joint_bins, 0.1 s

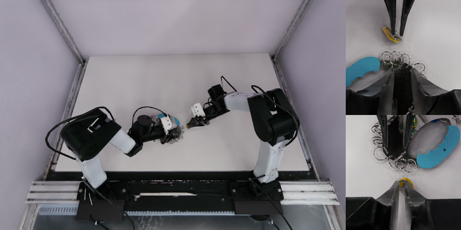R joints 20 113 61 -27 -64 -89, 291 -58 44, -23 87 -43, 92 34 19, 3. L joints -39 106 24 60 27 14, 257 11 39, 36 -88 -32, -93 -36 -6, 21. Camera -115 -1 853, 49 3 -87, 0 -100 -3

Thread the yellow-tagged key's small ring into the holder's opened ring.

128 128 128 128 128 128 0 127 129 129 128 127 128 59
